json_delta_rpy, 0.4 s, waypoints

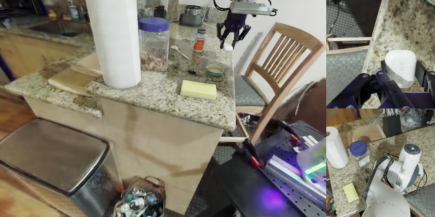R 524 9 66, 0 0 -100, 49 87 0, 45. Camera 25 613 313, 65 -38 -66, -46 -88 5

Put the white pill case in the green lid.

{"arm": {"position": {"x": -57.5, "y": 93.6, "z": -0.1}, "rotation": {"roll": -0.2, "pitch": 0.1, "yaw": 22.5}, "grip": 0.05}}
